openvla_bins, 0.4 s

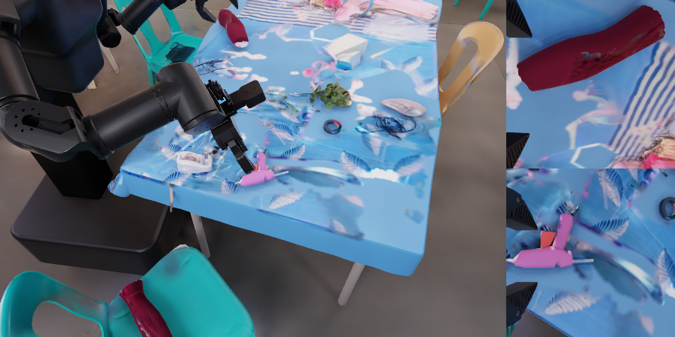R -17 -23 955, 35 48 81, 33 74 -58, 66. L -95 -605 1404, 58 35 73, 81 -25 -53, 108. Camera 817, -2 -64 -76

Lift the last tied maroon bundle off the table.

128 128 128 128 128 128 156 121 92 165 89 79 89 255
